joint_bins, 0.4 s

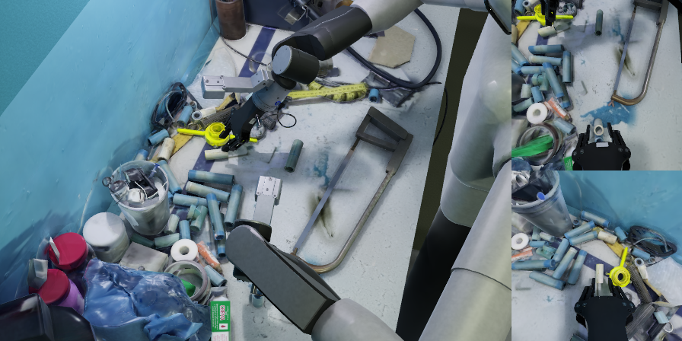R joints 55 32 -77 -86 89 41 -35, 530 -42 51, 50 26 -83, 46 -89 0, 30. L joints -43 70 66 -105 -13 33 -58, 351 250 46, 4 -28 -96, -99 -15 0, 43. Camera 193 732 1090, 19 -56 -81, -95 -32 0

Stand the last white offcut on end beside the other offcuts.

119 140 126 111 117 110 128 112 128 128 128 128 128 128 128 160
